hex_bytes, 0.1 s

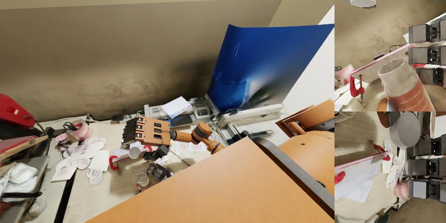R -148 543 219, -39 92 -11, 68 20 -71, 43, tips -132 -52 132, -154 -110 128, -121 -130 125, -96 -154 114. L -139 717 122, -84 2 54, 51 -28 81, 47, tips -133 58 131, -152 123 125, -116 138 123, -90 162 116. Base. Head -25 48. Camera 783, 0 76 65, 100 0 0

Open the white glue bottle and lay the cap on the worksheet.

9FB7BD81083482E994A038008008008008008008008008008008008008008008008008008009E8800800800800800800800800800800800800800800800800800
